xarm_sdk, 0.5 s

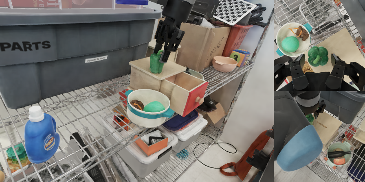R 703 -44 169, 10 18 -98, 88 -47 0, 58. Camera 360 371 346, 62 -60 -51, -65 -75 9
arm.set_servo_cartesian([703.4, -43.6, 169.0, -180.0, -11.6, 61.7])
arm.set_gripper_position(575)

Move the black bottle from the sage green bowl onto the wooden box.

arm.set_servo_cartesian([702.5, -42.9, 188.1, -179.6, -11.8, 61.6])
arm.set_gripper_position(583)
